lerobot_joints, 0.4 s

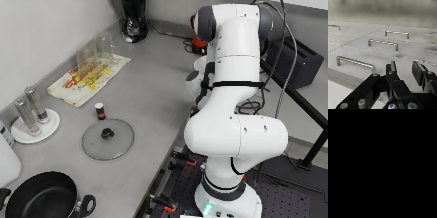R joints -68 45 -4 -124 -66 152 84, 101 -453 -13, -44 -11 -89, 90 -3 -44, 32. Camera -7 456 984, 29 -64 -71, -91 -41 0
{"j1.pos": -67.9, "j2.pos": 45.4, "j3.pos": -3.5, "j4.pos": -123.8, "j5.pos": -66.2, "j6.pos": 152.0, "j7.pos": 83.9, "grip.pos": 36}

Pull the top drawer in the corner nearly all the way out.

{"j1.pos": -67.7, "j2.pos": 55.1, "j3.pos": -8.7, "j4.pos": -116.9, "j5.pos": -73.8, "j6.pos": 157.7, "j7.pos": 82.2, "grip.pos": 37}
